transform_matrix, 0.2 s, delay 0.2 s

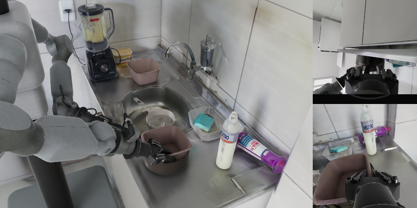R 441 -404 89, 81 -1 -59, -12 -98 -15, 18. L 301 -148 46, 60 -79 -10, 79 61 -9, 47. Camera 112 -1018 838, 32 74 -59, 92 -40 0
right matrix: 0.573 -0.117 0.811 0.441 -0.186 -0.983 -0.010 -0.404 0.798 -0.145 -0.585 0.089; gripper: 0.018
left matrix: -0.132 0.786 0.604 0.301 0.027 0.612 -0.791 -0.148 -0.991 -0.088 -0.102 0.046; gripper: 0.047

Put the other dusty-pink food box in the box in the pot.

right matrix: 0.574 -0.117 0.810 0.441 -0.186 -0.983 -0.010 -0.406 0.797 -0.145 -0.586 0.096; gripper: 0.022
left matrix: -0.132 0.786 0.604 0.301 0.027 0.612 -0.790 -0.147 -0.991 -0.088 -0.102 0.046; gripper: 0.048
